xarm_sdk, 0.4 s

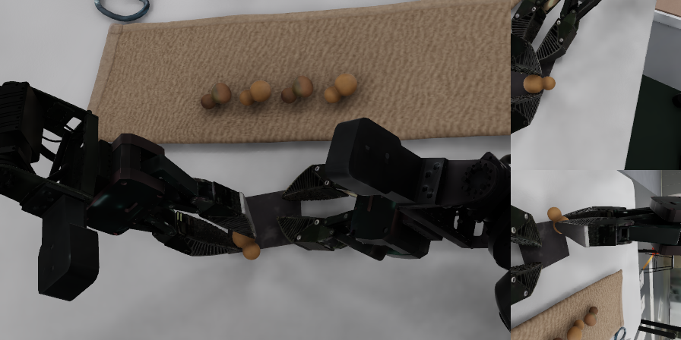R 396 89 10, 13 90 -41, 99 -14 0, 20. L 360 132 29, -5 -46 -89, -40 83 -40, 22. Camera 149 -211 710, 35 41 -84, 14 -91 -39
right.set_servo_cartesian([395.7, 89.3, 10.0, 180.0, -65.8, 81.8])
right.set_gripper_position(174)
left.set_servo_cartesian([360.3, 131.6, 28.6, -155.6, -13.0, -160.2])
left.set_gripper_position(195)

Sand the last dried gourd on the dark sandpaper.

right.set_servo_cartesian([392.1, 86.9, 2.1, 181.2, -65.0, 80.6])
right.set_gripper_position(169)
left.set_servo_cartesian([363.5, 134.0, 30.0, -148.7, -3.9, -174.1])
left.set_gripper_position(0)
